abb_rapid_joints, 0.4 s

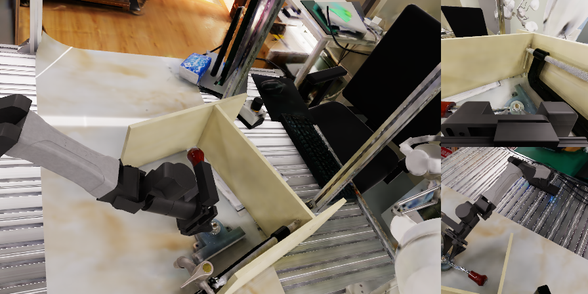R joints -13 151 119 10 -7 -3, 688 -136 46, 93 -8 -36, -9 -100 0, 31. Camera 325 -509 765, 45 57 -68, 89 -30 34
MoveAbsJ [-12.7,151.0,119.5,10.3,-7.0,-2.6], vmax, fine, tool0;
g_MoveTo 31.4;

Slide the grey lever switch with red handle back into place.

MoveAbsJ [-12.4,152.9,122.6,9.5,-5.5,-2.2], vmax, fine, tool0;
g_MoveTo 31.8;
